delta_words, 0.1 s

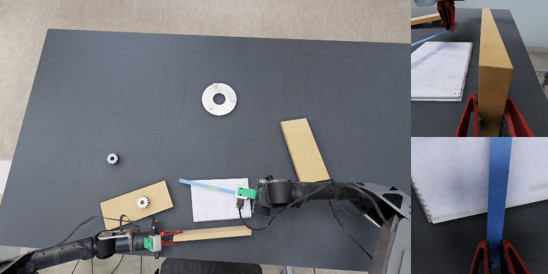R 170 827 -15, -7 100 -4, 20 6 98, 12. L -97 822 -137, 98 18 8, 8 0 -100, 16. Camera 872, -1 97 24, 100 1 0

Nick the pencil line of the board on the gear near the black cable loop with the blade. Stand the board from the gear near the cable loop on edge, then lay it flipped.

R left 1 down 15 away 2 tipaway 2 ccw 2 tipright 2 close 12 L close 16
